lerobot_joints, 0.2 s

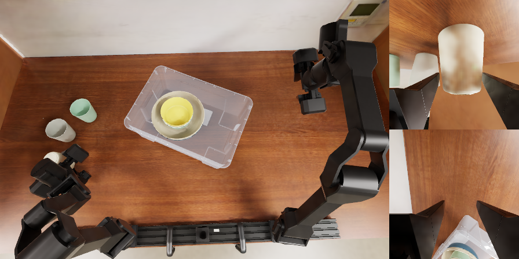R joints -9 111 109 -72 0 77, 424 -313 215, 29 -5 -96, -96 -8 -28, 50. L joints 44 91 18 42 -6 177, 244 508 67, 54 66 -52, -77 63 0, 66. Camera 66 28 794, 36 -1 -93, -3 -100 0
{"right_j1.pos": -8.7, "right_j2.pos": 111.0, "right_j3.pos": 109.5, "right_j4.pos": -71.8, "right_j5.pos": 0.3, "right_j6.pos": 77.0, "right_grip.pos": 58, "left_j1.pos": 44.2, "left_j2.pos": 90.5, "left_j3.pos": 17.5, "left_j4.pos": 41.6, "left_j5.pos": -5.7, "left_j6.pos": 176.5, "left_grip.pos": 77}

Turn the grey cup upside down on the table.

{"right_j1.pos": -8.7, "right_j2.pos": 111.0, "right_j3.pos": 109.5, "right_j4.pos": -71.8, "right_j5.pos": 0.3, "right_j6.pos": 77.0, "right_grip.pos": 57, "left_j1.pos": 44.1, "left_j2.pos": 86.5, "left_j3.pos": 18.4, "left_j4.pos": 36.6, "left_j5.pos": -5.7, "left_j6.pos": 176.5, "left_grip.pos": 100}
